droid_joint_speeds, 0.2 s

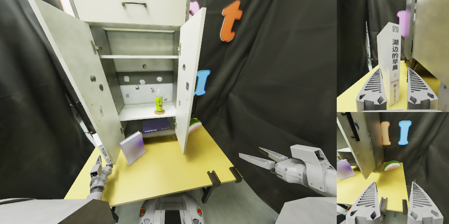R joints -124 -5 61 -150 28 -41 49, 194 -400 343, 84 22 -49, 25 -97 1, 119. L joints 88 31 19 -59 -41 -50 13, 346 493 110, 95 31 -8, 31 -95 2, 93. Base. Camera -115 24 765, 86 0 -51, 0 -100 0

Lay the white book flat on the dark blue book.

[0.00, 0.00, 0.00, 0.00, 0.00, 0.00, 0.00, 0.01, -0.11, -0.01, -0.01, 0.11, -0.06, 0.03, -0.10, 0.21, 0.000, 0.000, 0.00]
